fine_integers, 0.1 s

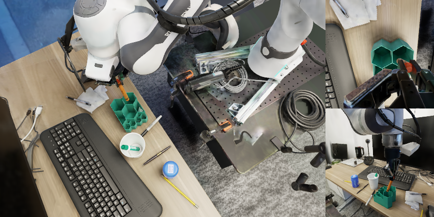R 571 -148 195, 1 -2 -100, -100 -7 -1, 14. Camera 607 241 863, -17 -32 -93, -88 48 0
57136,-14790,19525,22900,-21401,387,1425

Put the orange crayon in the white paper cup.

58637,-6502,24760,21862,-21369,1192,1
